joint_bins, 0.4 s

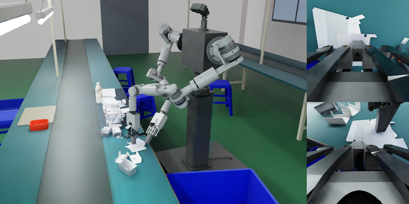R joints 136 -112 -147 -52 -9 57 73, 397 144 28, 63 36 -68, 33 -93 -18, 0. L joints 30 96 -21 -44 -56 76 -85, 480 107 20, 0 0 -100, 36 -93 0, 0. Camera 924 1745 915, -31 -89 -34, -94 33 0

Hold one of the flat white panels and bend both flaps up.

125 128 131 129 125 126 126 0 128 128 128 128 128 128 128 0
